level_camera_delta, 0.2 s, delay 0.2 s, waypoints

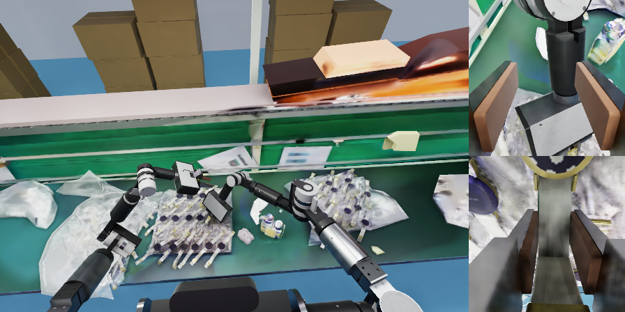R -161 1099 555, -45 85 -26, 70 16 -70, 17. L -131 836 613, 73 63 26, 33 0 -94, 34. Camera 1146, -2 73 68, 100 2 0

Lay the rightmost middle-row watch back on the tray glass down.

R498504499500500500495 L500499500500500500501
